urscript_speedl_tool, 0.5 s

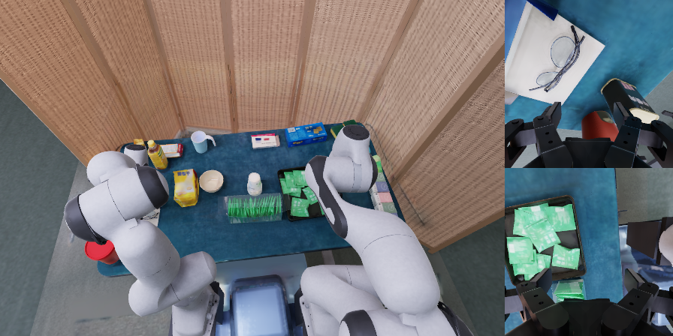R 263 898 470, 0 100 -2, -1 -2 -100, 85. L -520 1106 486, -22 88 -41, 57 -23 -79, 63. Camera 1215, -2 84 54, 100 2 0

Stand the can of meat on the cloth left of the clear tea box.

speedl(in_tool([0.000, 0.000, 0.000, 0.00, 0.00, 0.00]), a=5) # right
rq_move(0) # right
speedl(in_tool([-0.046, 0.059, 0.029, -0.37, -0.18, -0.99]), a=5) # left
rq_move(45) # left
